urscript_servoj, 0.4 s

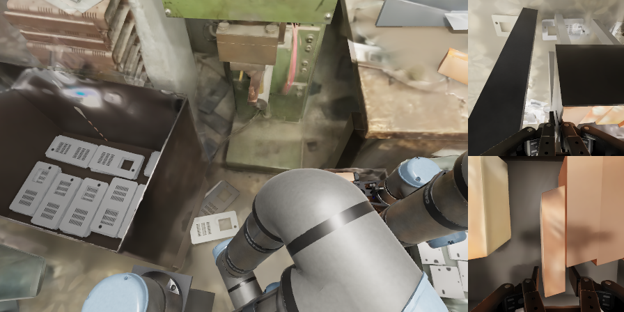R joints -66 -125 -143 0 92 -75, 378 -264 -133, 0 5 -100, 99 15 1, 45. L joints -144 -146 -144 57 73 -160, 95 -191 -98, 11 -64 -76, 99 17 0, 6. Camera 60 57 762, 45 14 -88, 18 -98 -7
servoj([-1.1483, -2.1864, -2.5031, -0.0044, 1.6128, -1.3089]) # right
rq_move(123) # right
servoj([-2.5162, -2.5422, -2.5113, 0.9940, 1.2781, -2.7921]) # left
rq_move(239) # left

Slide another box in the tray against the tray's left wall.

servoj([-1.2722, -2.1907, -2.4871, -0.0168, 1.6154, -1.4368]) # right
rq_move(124) # right
rq_move(255) # left
